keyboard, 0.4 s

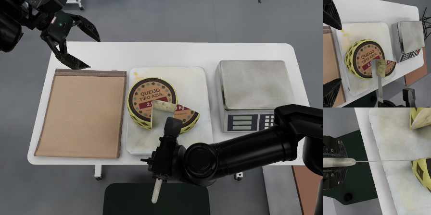R 7 778 67, -3 100 -6, 96 1 -26, 16. L -191 565 395, 63 76 -13, -20 0 -98, 94. Camera 866, 1 93 37, 100 -1 0

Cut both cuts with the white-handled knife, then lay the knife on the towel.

R> d13 f2 s4 x16
